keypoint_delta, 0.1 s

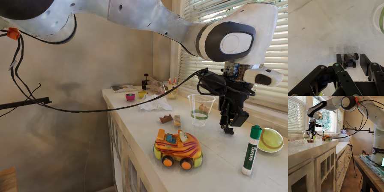R 274 231 429, 1 99 16, 9 -16 98, 38. Camera 263, 0 28 96, 100 1 0

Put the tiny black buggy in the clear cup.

R505504502502501496503498505
